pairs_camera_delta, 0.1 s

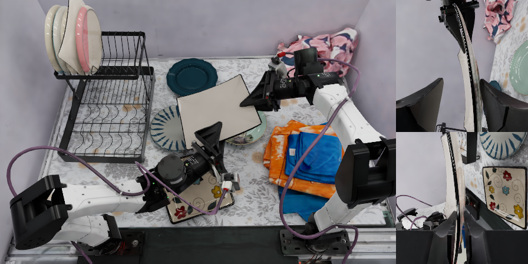R 135 -81 869, -86 6 51, 46 50 73, 9. L 62 4 805, 78 -58 24, 24 64 73, 50. Camera 964, -2 -52 -86

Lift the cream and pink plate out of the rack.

R: position x=-4 y=-11 z=-16 rotation rx=+2.5 ry=-2.4 rz=-0.4 grip=-9 | L: position x=-33 y=+35 z=+8 rotation rx=-2.8 ry=-2.1 rz=+0.9 grip=+10
